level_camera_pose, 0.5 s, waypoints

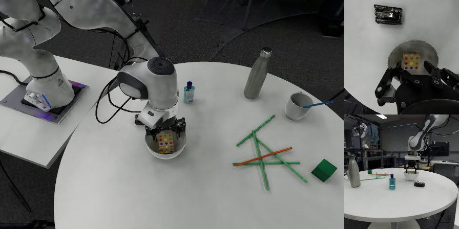R -23 728 499, 1 100 1, 99 -2 11, 75. Camera 800, 0 76 65, 100 0 0
R494682375501600501599498511075

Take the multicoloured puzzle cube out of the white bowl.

R494687374500600500599500513076
